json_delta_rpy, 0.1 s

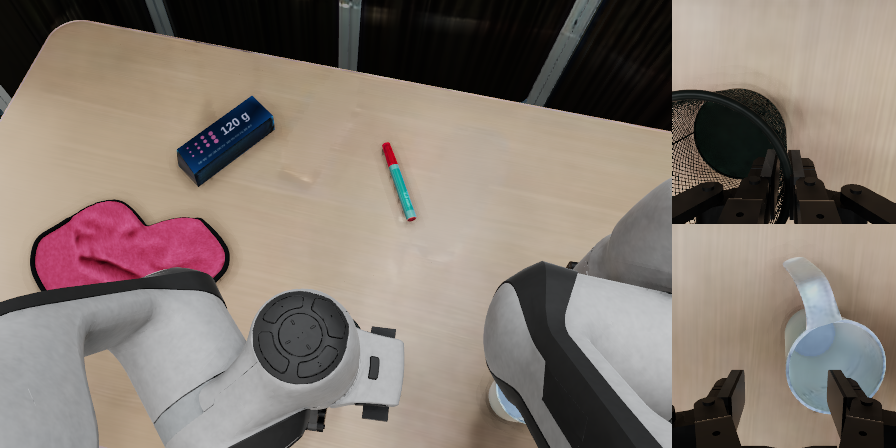R 367 -285 167, -4 0 -100, -100 0 4, 47. L 300 -23 85, 8 -1 -100, -100 -3 -8, 7. Camera 178 -59 822, 42 7 -91, 15 -99 0

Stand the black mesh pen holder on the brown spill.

{"left": {"position": {"x": -0.2, "y": 0.4, "z": -0.1}, "grip": 0.55}}
